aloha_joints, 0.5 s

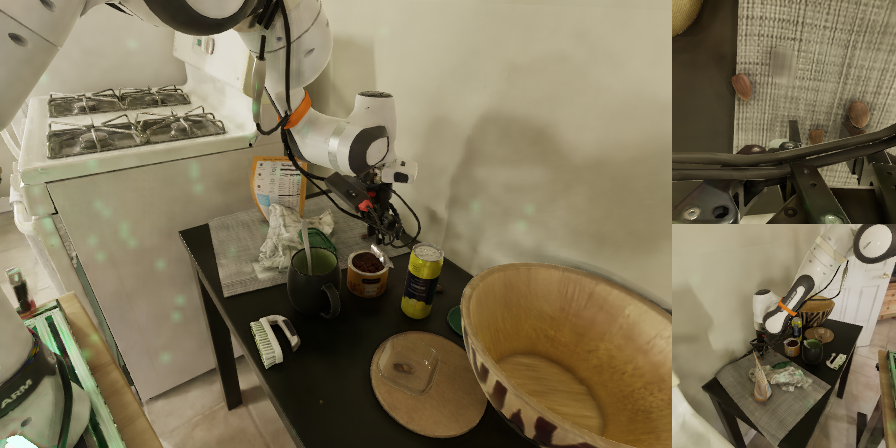R joints -4 43 5 -99 -10 149 24, 697 7 24, 12 -3 -99, 28 96 0, 36. Camera 106 -430 512, 61 59 -53, 72 -70 4
[-0.064, 0.758, 0.083, -1.728, -0.182, 2.602, 0.415, 0.40]

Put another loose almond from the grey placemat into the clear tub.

[-0.073, 0.792, 0.088, -1.696, -0.176, 2.622, 0.377, 0.39]
